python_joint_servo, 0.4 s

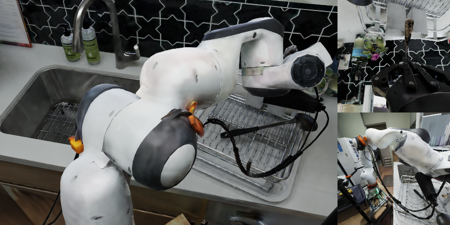R joints -36 11 -43 -108 67 151 -75, 718 202 245, 61 49 -62, -61 79 2, 5. Camera 1 -210 848, 37 57 -73, 84 -55 0
arm.servo_j([-0.628, 0.185, -0.755, -1.893, 1.172, 2.638, -1.305])
arm.gripper.move(0.005)

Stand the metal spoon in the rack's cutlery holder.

arm.servo_j([-0.673, 0.257, -0.742, -1.793, 1.231, 2.578, -1.379])
arm.gripper.move(0.000)
